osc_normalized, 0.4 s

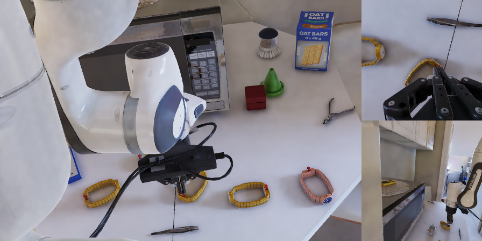R 397 6 37, -1 0 -100, -31 95 0, 5. Camera -101 -184 691, 71 23 -66, 17 -97 -15

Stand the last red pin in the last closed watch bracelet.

[0.000, -0.001, 0.002, 0.000, 0.000, 0.000, 1.00]
